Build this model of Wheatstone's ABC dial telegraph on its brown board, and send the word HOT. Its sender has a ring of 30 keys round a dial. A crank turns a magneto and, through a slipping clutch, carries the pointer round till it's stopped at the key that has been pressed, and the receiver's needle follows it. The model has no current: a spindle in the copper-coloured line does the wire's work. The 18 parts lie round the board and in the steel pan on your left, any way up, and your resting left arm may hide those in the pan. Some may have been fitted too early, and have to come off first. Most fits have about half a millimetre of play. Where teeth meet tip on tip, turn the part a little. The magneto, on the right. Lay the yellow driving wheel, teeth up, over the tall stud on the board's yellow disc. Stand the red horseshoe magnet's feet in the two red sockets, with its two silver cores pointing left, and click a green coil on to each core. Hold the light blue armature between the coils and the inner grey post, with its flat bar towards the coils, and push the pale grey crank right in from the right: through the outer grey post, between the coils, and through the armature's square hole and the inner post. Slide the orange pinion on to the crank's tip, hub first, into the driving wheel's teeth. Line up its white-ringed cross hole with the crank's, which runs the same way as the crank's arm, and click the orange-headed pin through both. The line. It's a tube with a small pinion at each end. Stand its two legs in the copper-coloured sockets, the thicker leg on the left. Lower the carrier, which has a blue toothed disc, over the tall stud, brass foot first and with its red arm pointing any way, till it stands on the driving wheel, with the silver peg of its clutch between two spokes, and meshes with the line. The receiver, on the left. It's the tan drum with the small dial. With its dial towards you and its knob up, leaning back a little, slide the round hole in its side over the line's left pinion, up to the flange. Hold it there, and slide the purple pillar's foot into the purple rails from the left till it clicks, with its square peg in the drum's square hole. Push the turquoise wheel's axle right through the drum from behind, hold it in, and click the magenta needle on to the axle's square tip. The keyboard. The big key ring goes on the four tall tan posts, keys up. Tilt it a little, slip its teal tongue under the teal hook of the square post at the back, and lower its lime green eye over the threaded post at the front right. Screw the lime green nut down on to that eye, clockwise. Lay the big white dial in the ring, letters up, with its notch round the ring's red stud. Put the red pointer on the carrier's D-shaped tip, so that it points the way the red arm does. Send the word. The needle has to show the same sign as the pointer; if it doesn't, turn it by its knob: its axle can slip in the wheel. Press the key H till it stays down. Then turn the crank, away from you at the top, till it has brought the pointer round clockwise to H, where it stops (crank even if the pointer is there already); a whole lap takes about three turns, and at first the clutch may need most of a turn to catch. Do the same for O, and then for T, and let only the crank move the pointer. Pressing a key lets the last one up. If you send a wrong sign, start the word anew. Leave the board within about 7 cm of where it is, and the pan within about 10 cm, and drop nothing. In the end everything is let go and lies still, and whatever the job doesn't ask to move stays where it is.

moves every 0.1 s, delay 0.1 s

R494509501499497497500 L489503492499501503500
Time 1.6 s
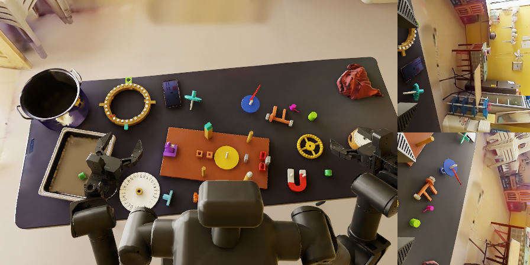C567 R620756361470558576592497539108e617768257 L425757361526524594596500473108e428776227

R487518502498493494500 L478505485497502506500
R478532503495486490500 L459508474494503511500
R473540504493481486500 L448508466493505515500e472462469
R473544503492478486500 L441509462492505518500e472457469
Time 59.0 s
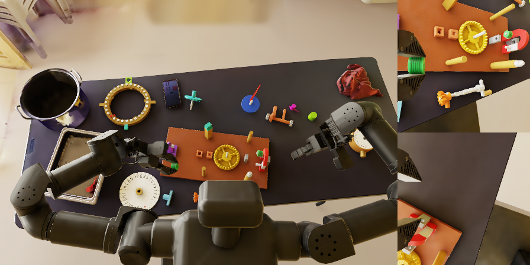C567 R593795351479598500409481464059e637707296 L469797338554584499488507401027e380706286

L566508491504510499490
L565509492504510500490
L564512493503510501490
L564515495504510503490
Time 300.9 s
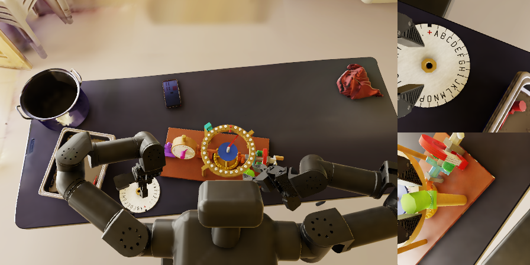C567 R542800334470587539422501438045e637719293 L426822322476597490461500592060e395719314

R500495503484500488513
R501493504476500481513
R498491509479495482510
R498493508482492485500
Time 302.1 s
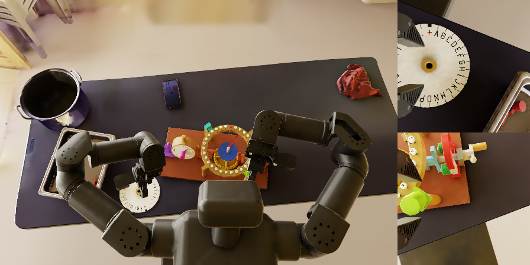C567 R543799333500600499476499403057e605717330 L426822322476597490461500592060e395719314

R501496503502489499500e497478502
R500496501501497500500
R500499499
hold
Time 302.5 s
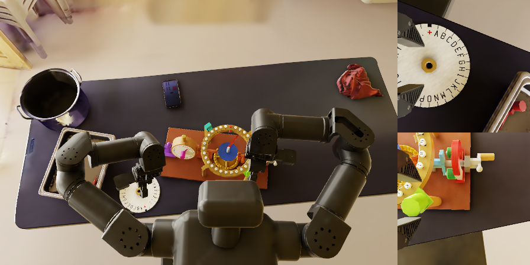C567 R543798334500600501488501401057e604709331 L426822322476597490461500592061e395719314

hold
hold
R501503499
R501505499499500499500
R500504498499500499485e498494501
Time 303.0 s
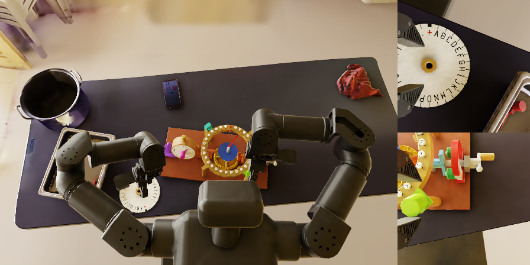C567 R544798334500600501488501401057e604709331 L426822322476597490461500592061e395719314

R500502499500500500485e499493501
R500499501501499500488
R500499501500500500495
hold
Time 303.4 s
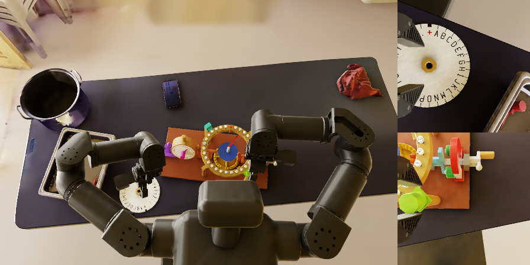C567 R544799333500600500488500401044e604708331 L426822322476597490461500592061e395719314

hold
hold
hold
R500500500500500500460
R500500500500500500460
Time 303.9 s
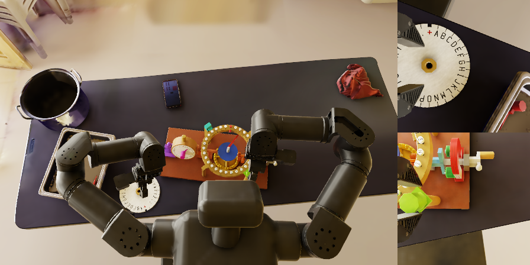C567 R544799333500600500488500401038e604708331 L426822322476597490461500592061e395719314

R500500500500500500467
R500500500500500500468
R500500500500500500468
R500500500500500500468
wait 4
R501500500501508500490
R501500501501516500490
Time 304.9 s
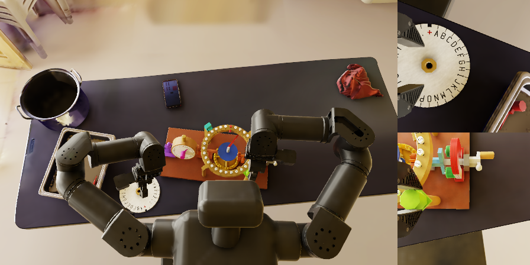C567 R544799333500600500486501401032e604707331 L426822322476597490461500592061e395719314

R502500501500519500490
R502500501500519500490e505479495
R502500501500520500490e505482494
R502500501500520500490
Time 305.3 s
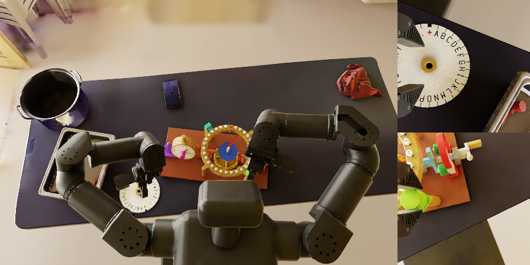C567 R544799333500600501461501408032e606700329 L426822322476597490461500592061e395719314

R502501501500525500490
R502501501501531499490
R502501500501533499490
R502501500501533500490
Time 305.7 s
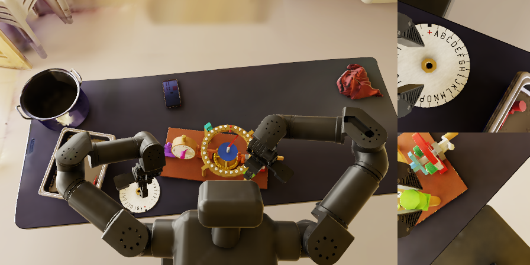C567 R544799333501600501429501430032e611698325 L426822322476597490461500592061e395719314

R502501500500533500490e523513483
R501501500500533500490e523517483
R501501500501533500490
R501501500501533500490
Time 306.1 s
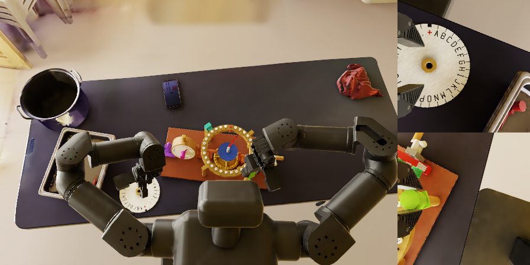C567 R544799333502600500404502471032e619702319 L426822322476597490461500592061e395719314

R501501500500533500490
R501501500500533500490
R501501501501533500490e509516491
R501501500501533500490e506517494
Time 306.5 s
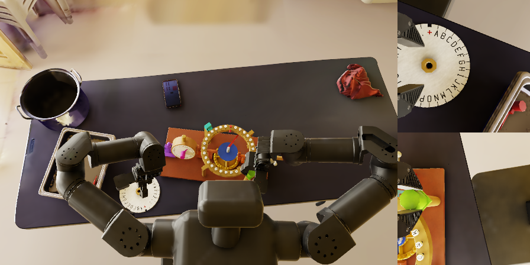C567 R544799333502600500402502520032e624705315 L426822322476597490461500592061e395719314

R501501500500534500490
R501501500500533500490
R501500500500527499490
R501500500500521499490
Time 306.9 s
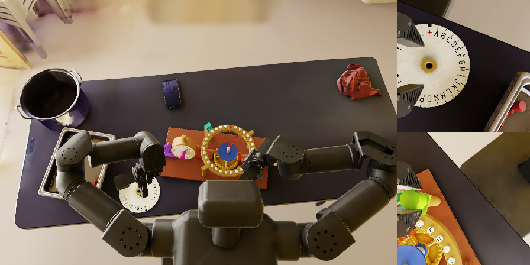C567 R543799332501600499422501562032e624710315 L426822322476597490461500592061e395719314

R501501501500518499490e494514506
R501501501500518500490e493516506
R501501500500512500490
R501500500500504500490
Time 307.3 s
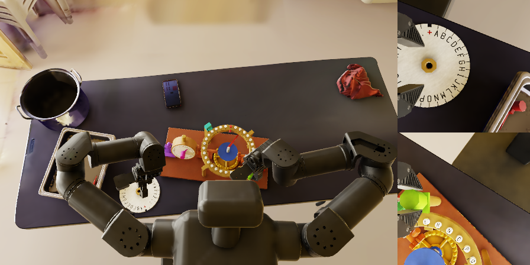C567 R543799333502600499440502580032e621714318 L426822322476597490461500592061e395719314

hold
hold
hold
R501501500500500500515
R501501500500500500515
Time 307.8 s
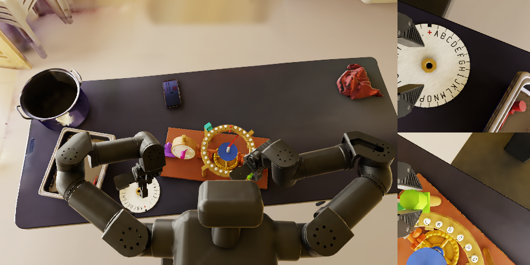C567 R543799333501600499441502581032e621715318 L426822322476597490461500592061e395719314

R501500500500500500513
R500500500500500500506
hold
hold
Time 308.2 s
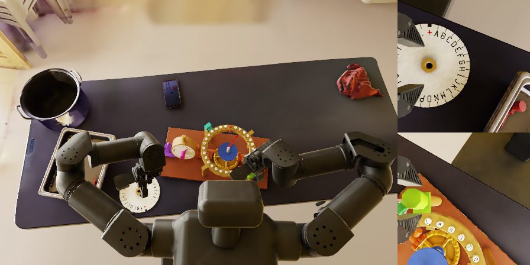C567 R544800333501600499441501581045e621715318 L426822322476597490461500592061e395719314

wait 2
R500500500500495500500
R500500500500491500500
R502500502500480500512
R502500503500470500512
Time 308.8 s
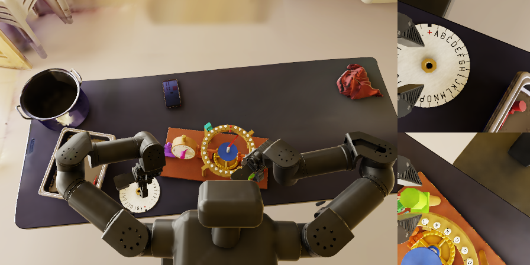C567 R543800332501600499432501573047e623713317 L426822322476597490461500592061e395719314

R505500504500470500509
R504500504500473500500
R503500504500474499500
R503500503501474499500e500503500
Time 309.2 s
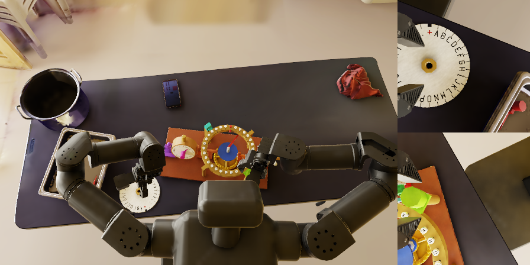C567 R543800333500600499407501536056e626710313 L426822322476597490461500592061e395719314

R502500503501473500500e499504502
R501500501499473500500
R500500503500473500500
R499499504501473500500
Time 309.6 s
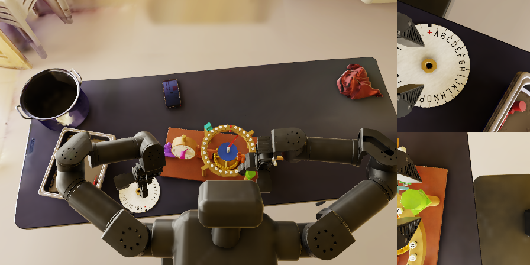C567 R544800333501600499400501496056e624710315 L426822322476597490461500592061e395719314

R500499503501473500500
R500499502500473500500e488503512
R500499503500473500500e487504513
R499500502500473500500
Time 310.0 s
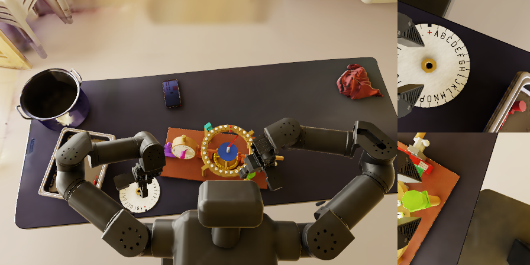C567 R544799333501600500410501456056e619709320 L426822322476597490461500592061e395719314

R499500502500480500500
R498500502501487500500
R499499502501494500500
hold
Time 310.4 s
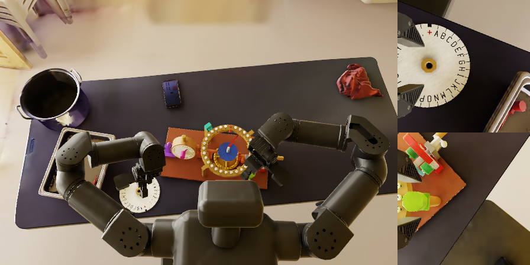C567 R544800333501600500424501435056e615709323 L426822322476597490461500592061e395719314

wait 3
R499501499
R499502499
R499502499499499500485
R500502499499499500485
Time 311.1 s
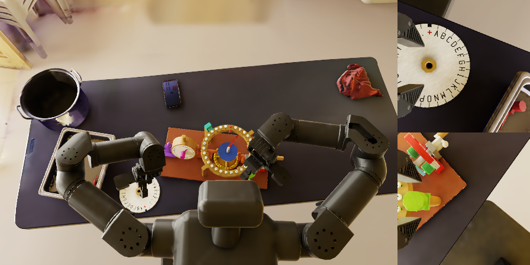C567 R543800333501600500425501434055e615709324 L426822322476597490461500592061e395719314

R500501500500500500489
R500501499500500500495
hold
hold
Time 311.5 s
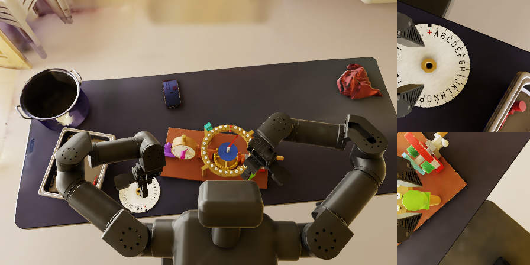C567 R543800333501600500425500434043e614709324 L426822322476597490461500592061e395719314

hold
R500500500500500500460
R500500500500500500460
R500500500500500500468
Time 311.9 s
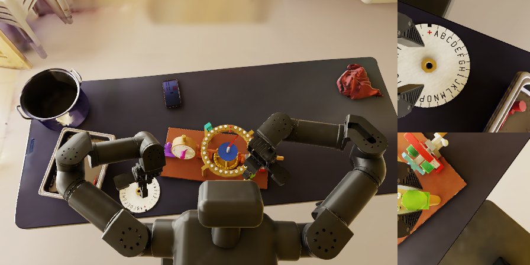C567 R543800333501600500425500434032e614709324 L426822322476597490461500592061e395719314

R501500501501500500469
R501500501500500500469
R501500500500501500469
hold
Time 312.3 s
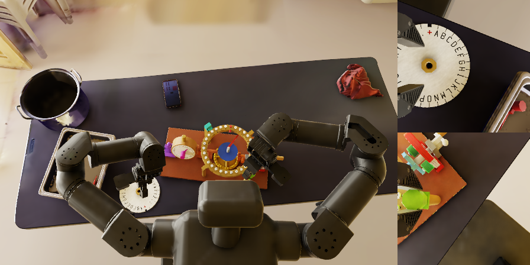C567 R543800333500600500425500434031e614710324 L426822322476597490461500592061e395719314

hold
hold
hold
R501500500500508500490
R501500500500516500490
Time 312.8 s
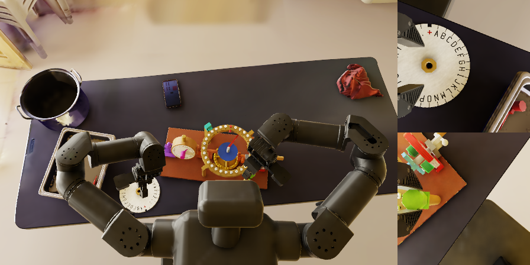C567 R543800333500600500423500436031e615710323 L426822322476597490461500592061e395719314

R501500500500525500490
R500500500500500500490
R500500500500500500490
R499500501500507499490
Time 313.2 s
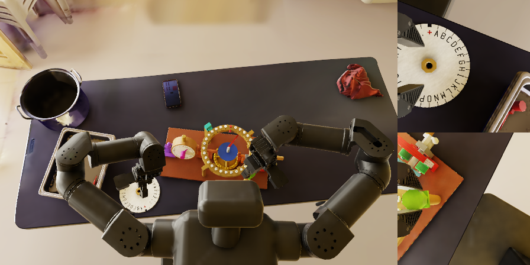C567 R543800333500600500414500448031e618710321 L426822322476597490461500592061e395719314

R499500500500504500490
hold
hold
R499500501500500500515
R499500501500500500515
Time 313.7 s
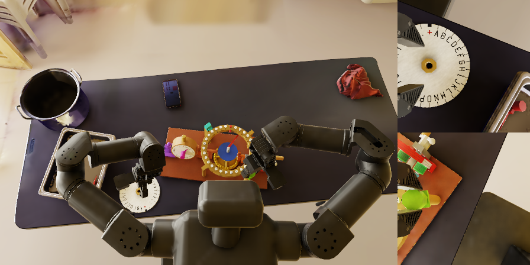C567 R543800333501600500412500452031e618710321 L426822322476597490461500592061e395719314

R499500500500500500514
R499500499500500500507
hold
hold
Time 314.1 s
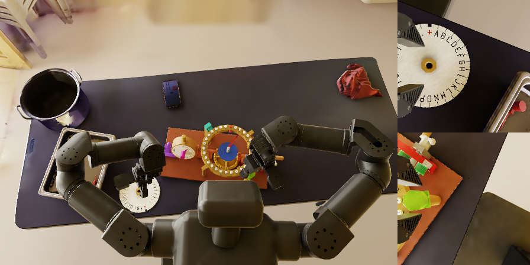C567 R543800333501600500412501452045e618710321 L426822322476597490461500592061e395719314

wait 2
R500500500500496501500
R500501500500492501500
R499502501500482500512
R499502501500473500512
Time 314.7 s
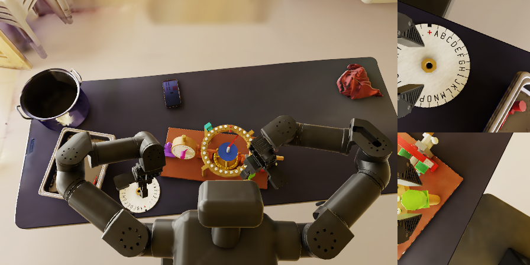C567 R543801333500600500418500443047e617710322 L426822322476597490461500592061e395719314

R499500502500472500509
R499500502500474500500
R498500502500476500500e485509510
R498500501500477500500e486511509
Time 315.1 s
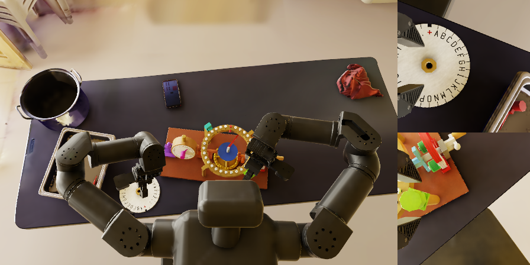C567 R544801333501600500446500416056e610710327 L426822322476597490461500592061e395719314

R497500500500483501500
R498499500500489501500
R499500500499495500500
Re498497501
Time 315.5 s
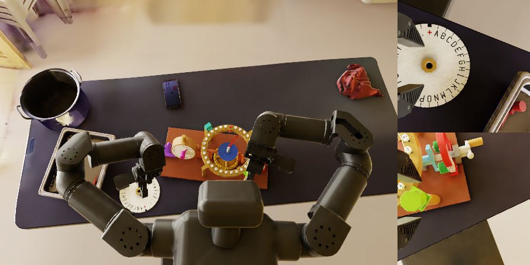C567 R543801333501600500466500406057e606713330 L426822322476597490461500592061e395719314

hold
R500499502
hold
hold
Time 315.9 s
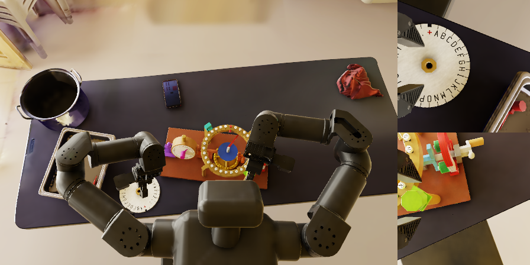C567 R543801333501600499467499406057e606713330 L426822322476597490461500592061e395719314

hold
R501500500505500503500
R501501500509501505500
R502501497508501504500
R501501497507500504500e515497489
R501500498504500502485e509495493
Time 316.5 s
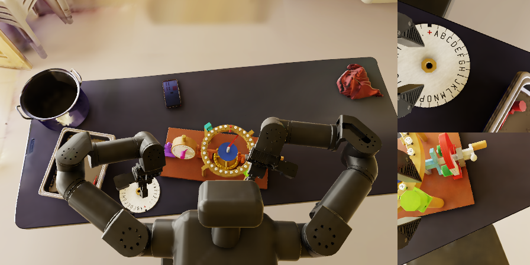C567 R543801333495599510466507406057e611714326 L426822322476597490461500592061e395719314

R502499499501500500485
R501500500500500500489
R500500500500500500495
hold
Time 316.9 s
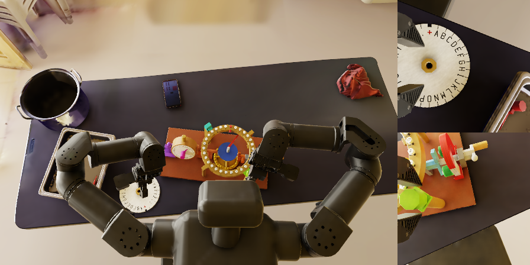C567 R543801333494599512466509406043e613713325 L426822322476597490461500592061e395719314

hold
hold
R500500500500500500460
R500500500500500500460
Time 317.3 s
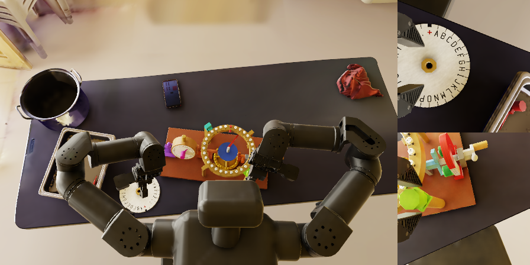C567 R543801333494599512466509406037e613713325 L426822322476597490461500592061e395719314

R500500500500500500468
R500500500500500500470
R500500500500500500470
R500500500500500500470
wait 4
R500500500496500498490
R499500501492500496490
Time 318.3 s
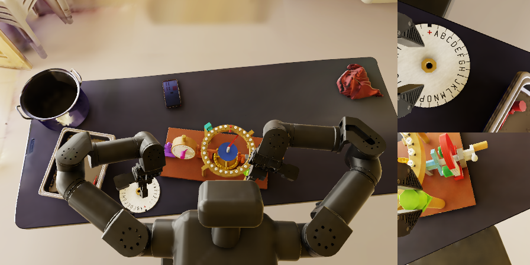C567 R543801333494599511466508406031e612713325 L426822322476597490461500592061e395719314

R499500501491500495490
R499500501492501496490
R499500501496508498490e493485504
R499500500499516499490e503483498
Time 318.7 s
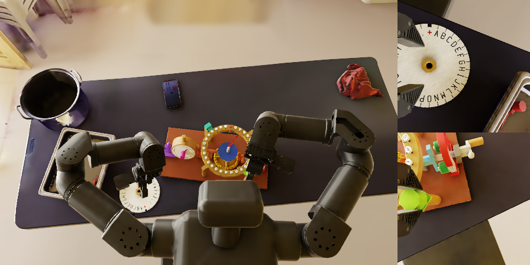C567 R543801333500600500463500407031e607711329 L426822322476597490461500592061e395719314

R500500500500525500490
R500500500500531500490
R500500500500533500490
R500500500500533501490
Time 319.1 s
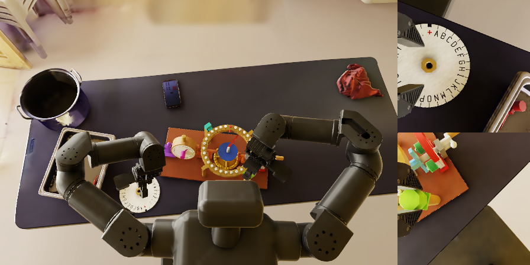C567 R543801333501600500431501427031e611706326 L426822322476597490461500592061e395719314

R500500500500533501490
R500500500500532500490
R499500500501532500490e520515482
R499500500501533500490e519517481
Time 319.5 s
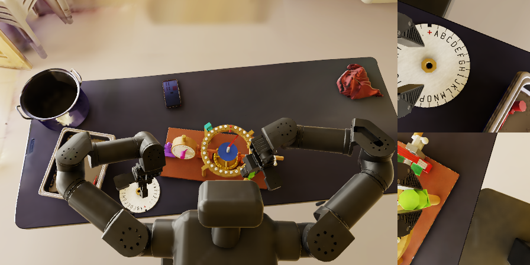C567 R543801333501600499405501468031e619708320 L426822322476597490461500592061e395719314

R499500499500527501490
R499500500500520501490
R499500500500518501490
R499500500501519501490
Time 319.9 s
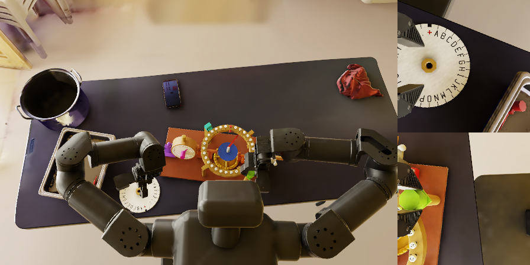C567 R543802333501600499400501505031e624712315 L426822322476597490461500592061e395719314

R499500500501519500490
R499500500500518500490
R499500500500518500490
R499500500501518501490e502511496
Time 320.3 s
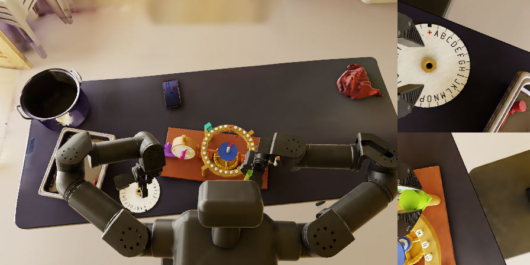C567 R543802333501600499405501533031e626714313 L426822322476597490461500592061e395719314

R499500500501518501490e501512497
R499500500500519500490
R499500500500519500490
R499500500500518500490
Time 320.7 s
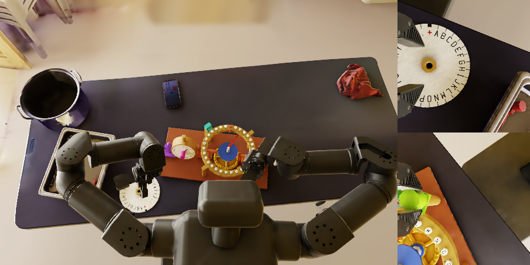C567 R543802333501600499418501558031e626717313 L426822322476597490461500592061e395719314

R499500500501518500490
R499500500501518500490
R499500500500514501490
R499500500500511501490
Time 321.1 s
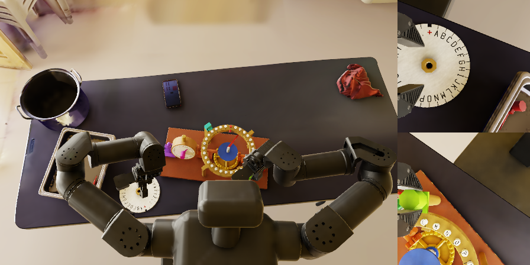C567 R543802333501600500436501577031e623720315 L426822322476597490461500592061e395719314

R499500500500506500490
hold
hold
hold
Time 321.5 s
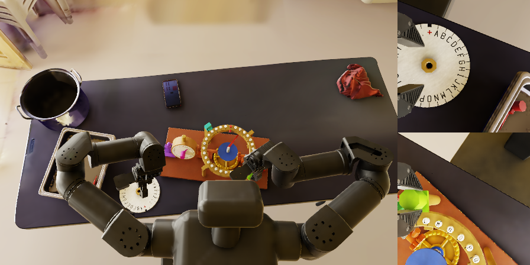C567 R543802333500600500442501581031e622721316 L426822322476597490461500592061e395719314

hold
R499500500500500500516
R499500500500500500516
R500500500500500500514
R500500501500500500506
hold
